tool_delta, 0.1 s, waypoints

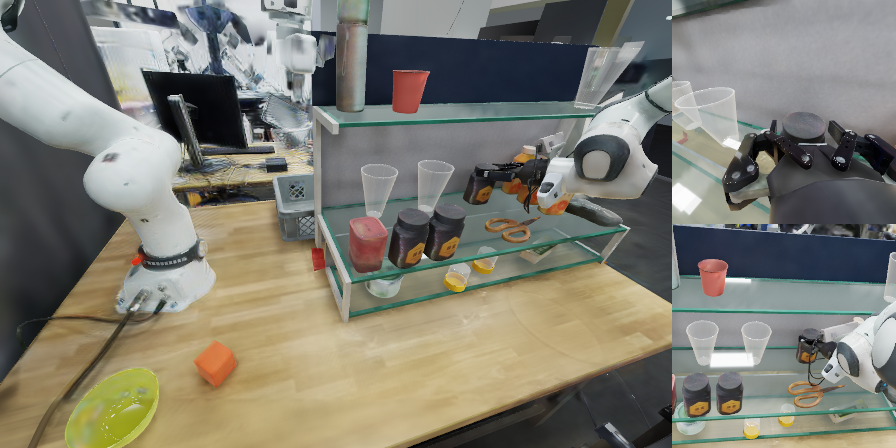R 475 295 779, -58 24 78, 80 1 60, 89. Camera 537, 1 55 84, 100 -3 0

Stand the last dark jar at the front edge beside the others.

R501500501500500499446
